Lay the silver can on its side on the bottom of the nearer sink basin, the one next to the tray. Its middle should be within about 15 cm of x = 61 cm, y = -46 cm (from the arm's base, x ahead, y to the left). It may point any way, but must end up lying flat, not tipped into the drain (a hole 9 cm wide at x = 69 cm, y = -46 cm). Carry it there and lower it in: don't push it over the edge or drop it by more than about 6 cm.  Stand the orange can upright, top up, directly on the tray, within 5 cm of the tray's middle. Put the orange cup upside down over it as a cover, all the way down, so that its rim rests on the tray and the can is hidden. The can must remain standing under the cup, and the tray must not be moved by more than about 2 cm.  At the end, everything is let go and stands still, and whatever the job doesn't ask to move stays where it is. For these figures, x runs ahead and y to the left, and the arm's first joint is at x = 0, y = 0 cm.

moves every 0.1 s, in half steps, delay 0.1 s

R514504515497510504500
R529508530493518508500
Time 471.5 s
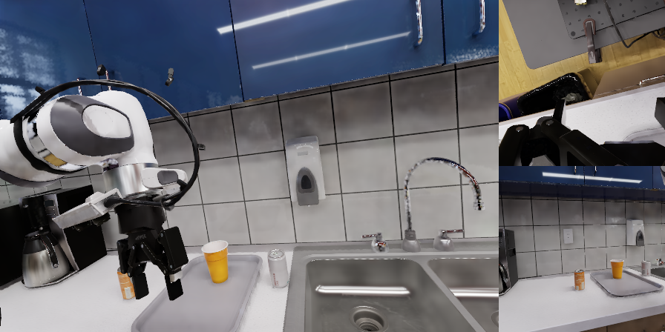C506 R453563340512597478417522551087e401465248

R560514564488538515500
R584520594482554525500
R609528624477570534500
R623538643475580542500
R632544652475584547500
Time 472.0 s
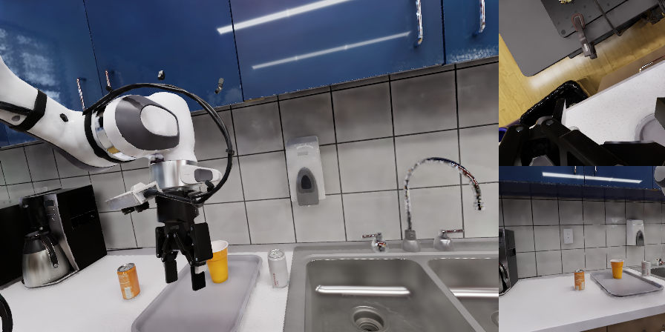C506 R463564350496596474430516569087e411458269

R635546653474586550500
R633542654479584551500
R632538652484584551500
R631534653490582550500
R632530650494582550500
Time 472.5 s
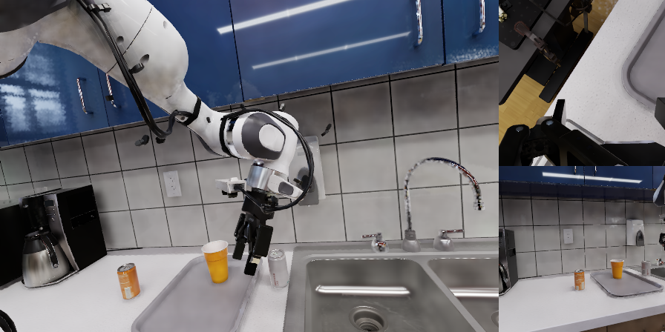C506 R485572375455587480472507596087e439464309

R632528650498580548500
R631528649502580548500
R623530643508578546500
R618534637511576544500
R597538623515572542500
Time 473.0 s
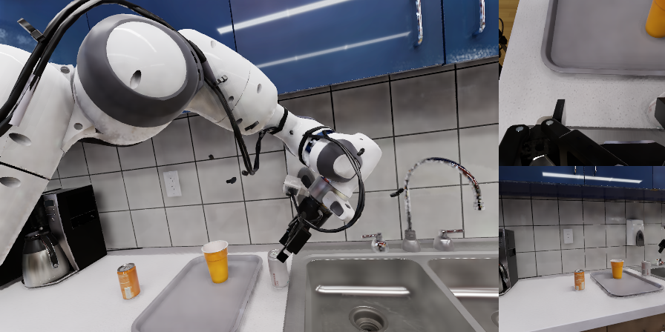C506 R507579400431570516524501597087e464485325

R578542613516570539500
R555546593516562532500
R535548576516556526500
R515540555512544519500
R501532538508534516500
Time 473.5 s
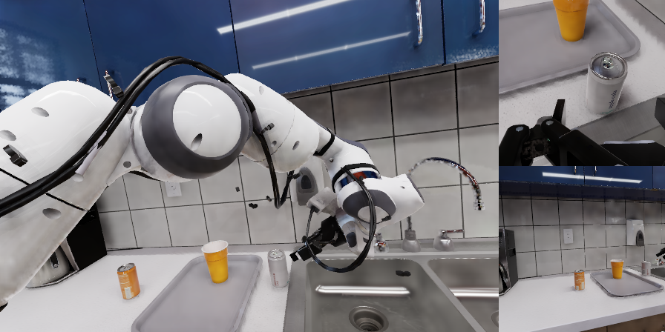C506 R519588418432552552560499580087e475498326

R495516521504522512500
R496504509501514506500
R499498503500510504500
R501494502499508503500
R498494501499506503500
